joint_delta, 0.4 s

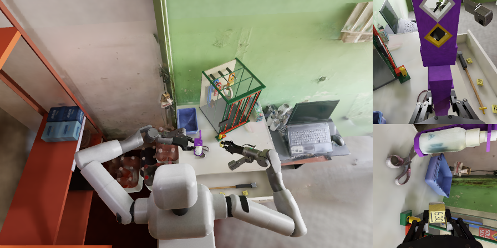R joints -43 62 43 -119 -7 -38 38, 371 -257 160, 55 71 -44, 36 28 89, 25. L joints -112 40 118 -106 -89 4 -33, 361 -79 200, -6 -91 -42, -100 7 -1, 30. Camera -133 -25 1241, 52 -1 -85, -5 -100 -1

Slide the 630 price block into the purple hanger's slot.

R713594300535515386296475 L500500500500500500500470
